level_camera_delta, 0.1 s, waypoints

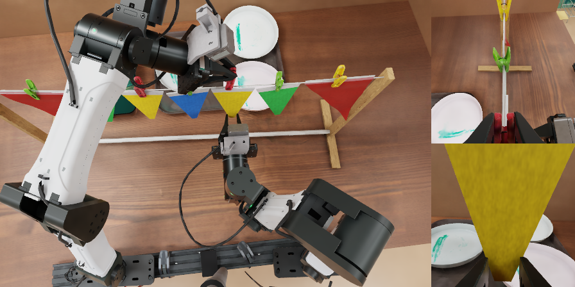R 41 670 285, -4 -1 100, 100 -7 4, 22. L 25 486 302, 86 51 5, 5 0 -100, 14. Camera 853, 0 95 32, 100 0 0

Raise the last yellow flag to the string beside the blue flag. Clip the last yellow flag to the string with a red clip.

R500500500500500500490 L502502500502500499486
